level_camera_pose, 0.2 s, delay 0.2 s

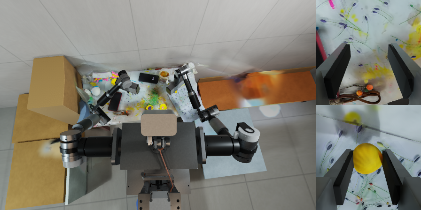R 145 1181 492, 6 100 2, 74 -6 67, 23. L -201 1120 451, 0 100 0, 95 0 -32, 32. Camera 1227, 0 95 30, 100 0 0
R536795373506600502574494567023 L450780363500600500595500468032

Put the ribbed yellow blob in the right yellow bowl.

R514793339501600500533500594018 L450780363500600500595500468030
